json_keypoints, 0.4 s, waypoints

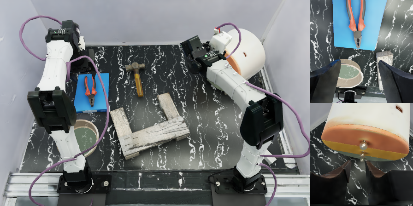R 446 -209 229, 68 -61 -41, -67 -74 0, 30. L 400 328 183, 27 4 -96, 20 -98 1, 72. Camera -172 33 944, 50 0 -86, 1 -100 0
{"right": {"points": [364.4, -135.5, 278.7, 462.5, -190.0, 229.4, 429.1, -227.2, 229.3]}, "left": {"points": [366.9, 322.8, 298.8, 409.1, 283.1, 184.1, 390.6, 373.1, 182.9]}}

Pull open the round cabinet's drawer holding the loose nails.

{"right": {"points": [363.9, -135.6, 276.2, 461.1, -190.5, 225.7, 427.8, -227.6, 226.5]}, "left": {"points": [366.5, 327.2, 302.2, 409.7, 290.9, 186.7, 388.1, 380.3, 187.2]}}
